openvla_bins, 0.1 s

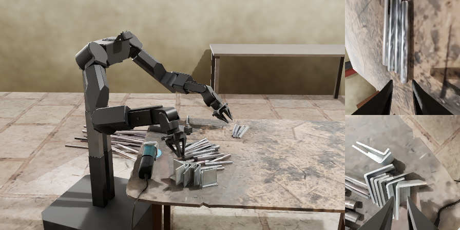R 33 162 1502, 30 95 0, -72 23 -65, 20. L 331 29 2101, 66 75 5, -69 57 45, 29. Camera 804, 0 -94 -34

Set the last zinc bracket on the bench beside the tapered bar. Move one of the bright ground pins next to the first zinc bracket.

128 129 130 127 126 130 51 128 130 128 128 128 128 72
